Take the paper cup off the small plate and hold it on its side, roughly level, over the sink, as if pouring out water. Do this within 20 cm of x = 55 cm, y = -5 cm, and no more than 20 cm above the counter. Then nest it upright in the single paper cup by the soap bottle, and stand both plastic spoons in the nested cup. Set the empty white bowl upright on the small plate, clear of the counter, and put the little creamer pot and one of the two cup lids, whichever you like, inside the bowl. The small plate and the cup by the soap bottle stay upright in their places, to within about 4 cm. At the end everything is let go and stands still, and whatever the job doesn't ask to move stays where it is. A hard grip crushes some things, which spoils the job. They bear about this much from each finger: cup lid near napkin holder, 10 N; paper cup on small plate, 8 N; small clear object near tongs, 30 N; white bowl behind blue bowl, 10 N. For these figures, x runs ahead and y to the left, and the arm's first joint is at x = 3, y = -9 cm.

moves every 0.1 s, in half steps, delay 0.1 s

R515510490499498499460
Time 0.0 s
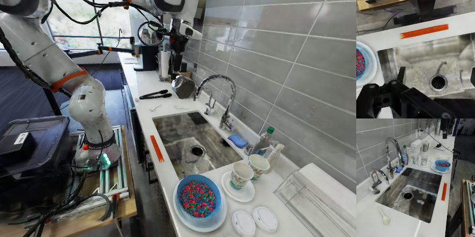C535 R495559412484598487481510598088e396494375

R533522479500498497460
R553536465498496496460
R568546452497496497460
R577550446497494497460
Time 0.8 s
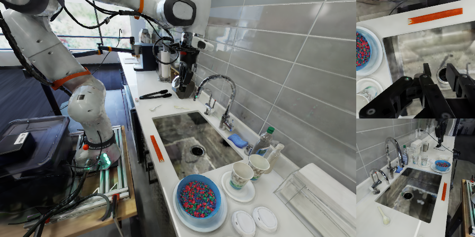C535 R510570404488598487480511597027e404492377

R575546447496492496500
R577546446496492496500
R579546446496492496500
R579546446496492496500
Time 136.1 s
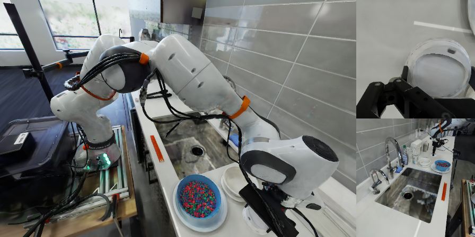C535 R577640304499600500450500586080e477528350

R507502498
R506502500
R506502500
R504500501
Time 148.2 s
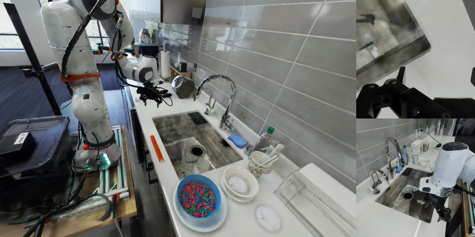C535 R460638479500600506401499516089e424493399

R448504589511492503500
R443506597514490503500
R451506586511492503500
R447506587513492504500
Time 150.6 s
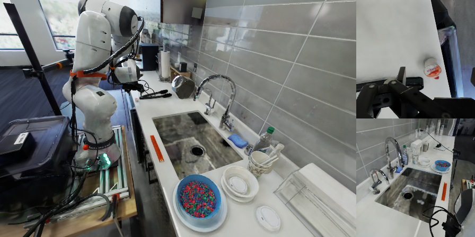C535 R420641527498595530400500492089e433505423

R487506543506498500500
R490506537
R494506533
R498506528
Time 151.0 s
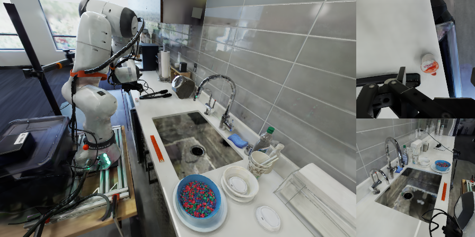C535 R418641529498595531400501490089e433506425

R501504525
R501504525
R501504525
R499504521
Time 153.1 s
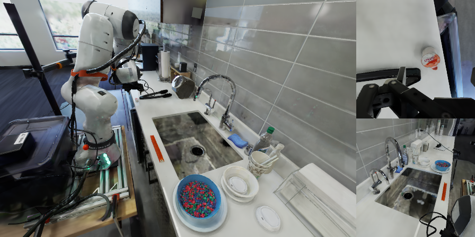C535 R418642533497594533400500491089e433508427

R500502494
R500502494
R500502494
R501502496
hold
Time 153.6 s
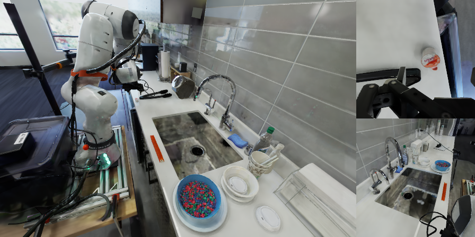C535 R418642532497595532400500491089e433508427

hold
hold
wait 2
R500506506504492501476
R502514513509484503476
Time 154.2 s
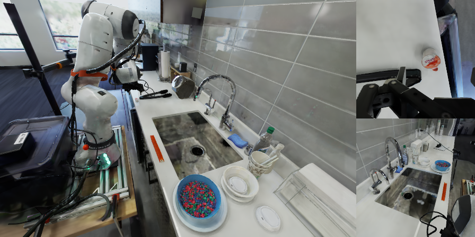C535 R418642532497595532400500491088e433508427

R502524521516474504479
R502536527520468505488
R498550531516472507500
R494560533511478505500
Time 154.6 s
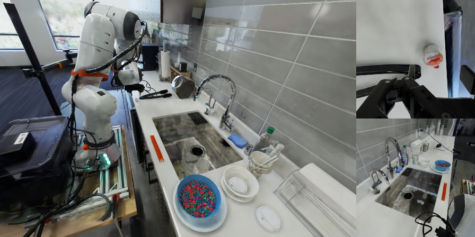C535 R419643534493592539402501480065e436510429

R491560536507486504500
R490552540506490503500
R488544541504494501500
R490534537503494500500
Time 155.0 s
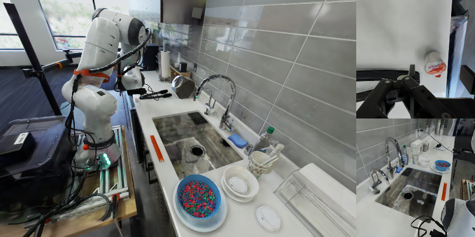C535 R419649534490591539403500476065e439513432

R491530533503494500500
R492530528
R494532527
R494536527
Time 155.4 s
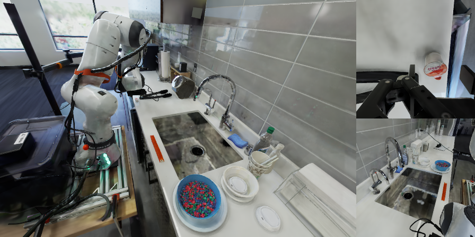C535 R419652536490591539403500475065e438516435

R492536526
R492530526
R493524524
R495520523
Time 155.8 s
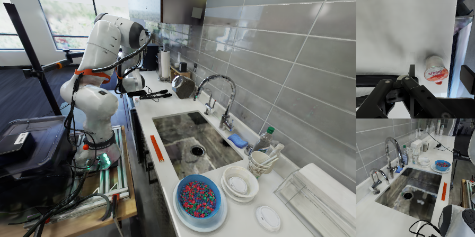C535 R418654537490591539403500475065e438517436

R495516523
R496516521
R495516520
R496516518
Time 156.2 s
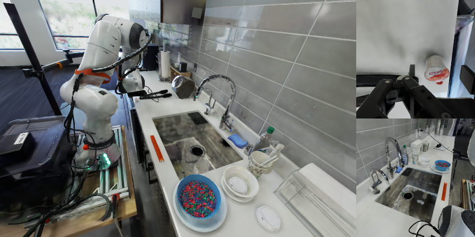C535 R418655538490591540403500474065e438518437

R496514513
R497508509
R499502504
hold
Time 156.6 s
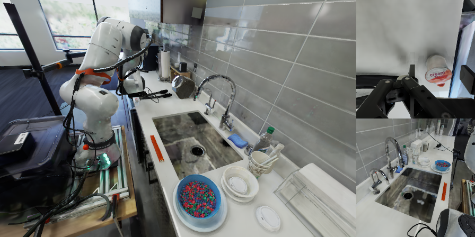C535 R418657539489591540404500473065e438520439

R501494499
R501494496
R501496496
R501496496
R501496496
R501496496
R501496496
R501496496
R501496496
R501496496
R500496494
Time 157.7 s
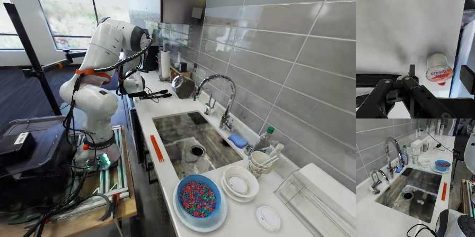C535 R418657540489591541404500473065e438520440

R500498494
R501500493
R500500494
R501502496
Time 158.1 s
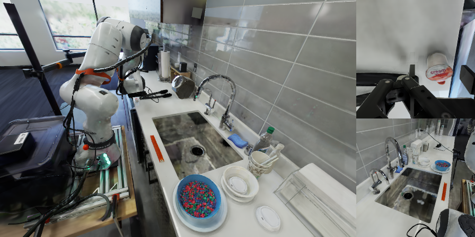C535 R418656540489591541404500473065e438520439

hold
hold
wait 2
R501500501500502500470
R500500500500502500470
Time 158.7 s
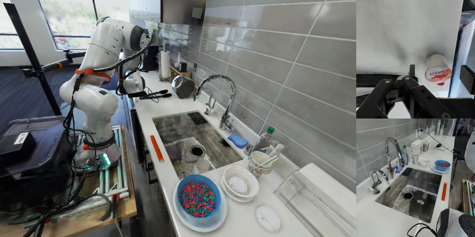C535 R418656539489591540404500473062e438520439

R500500500500502500473
R499500501500500500482
R497500500500500500492
hold
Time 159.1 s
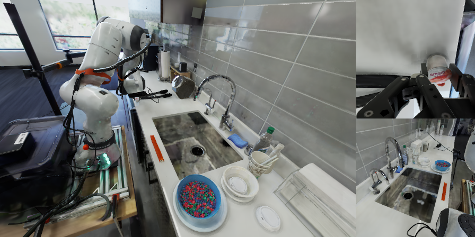C535 R418656539489591540404500474035e438520439

hold
hold
hold
hold
hold
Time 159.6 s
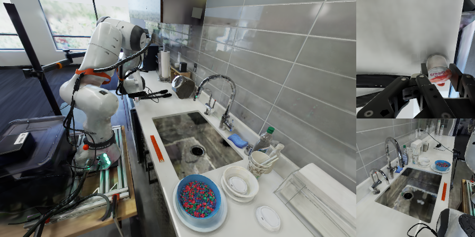C535 R418656539489591540404500473035e438519439

hold
R503478491
R505458483
R509430470
R513410457
R513426460
R512452467
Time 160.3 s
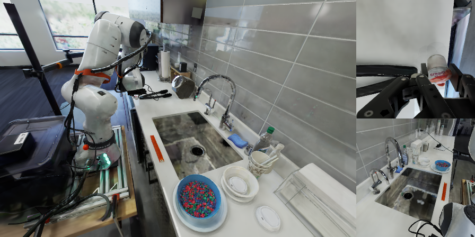C535 R418646537489590542403500475035e439514433

R505478477
R498496487
R497500494
hold
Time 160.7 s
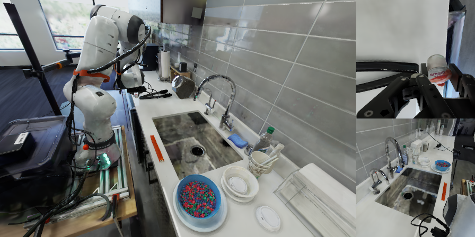C535 R419644534490591541403501475035e439511429

hold
hold
hold
hold
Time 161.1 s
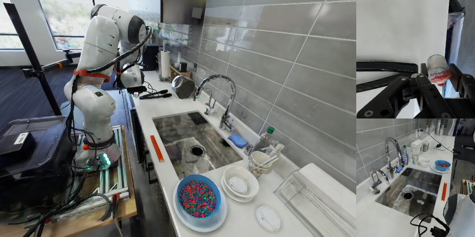C535 R419644534489591540404501474035e440511428

R499502501
R496504502
R518502478497504503500
R539498457494508503500
R548496449493510504500
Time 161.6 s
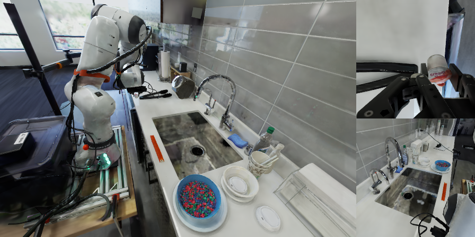C535 R420644533489591540403500474035e441510427

R562492438492510503500
R565486429492512503500
R566484425490512502500
R569482419492512500500
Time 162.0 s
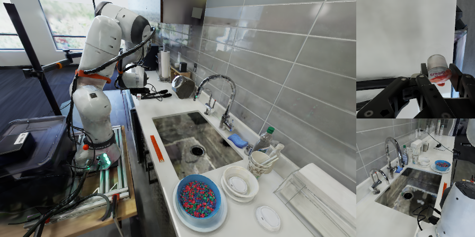C535 R428644525488592536402495480035e447509421

R569482416490512499500
R567482418490512499500
R567484418490512499500
R569484419490512499500
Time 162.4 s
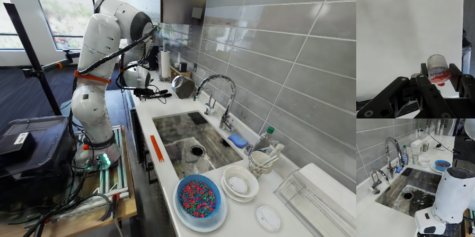C535 R439643512488594532401492487035e451505411

R570484421490512499500
R572484422490512499500
R572484422490514499500
R572486425490514499500
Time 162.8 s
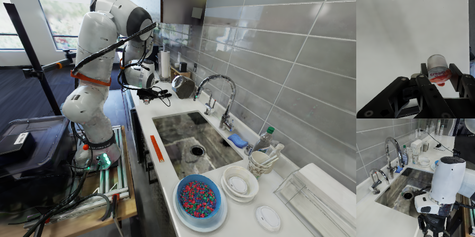C535 R449641501487595528401489493035e452502401

R572486425490514499500
R573488426490512499500
R573488426490512499500
R575488428490512499500
